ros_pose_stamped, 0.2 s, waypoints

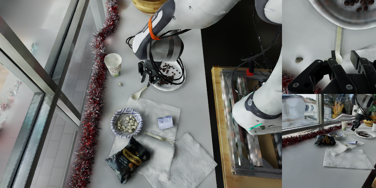R 465 -140 65, 20 27 -94, -79 61 0, 36. Camera 451 331 851, 4 -46 -89, -100 -9 0
pose: {position: {x: 0.4649, y: -0.1403, z: 0.0650}, orientation: {x: -0.435, y: 0.884, z: 0.078, w: 0.153}}
gripper: {position: 0.0363}

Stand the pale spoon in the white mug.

pose: {position: {x: 0.4679, y: -0.1409, z: 0.0495}, orientation: {x: -0.434, y: 0.885, z: 0.077, w: 0.152}}
gripper: {position: 0.0364}
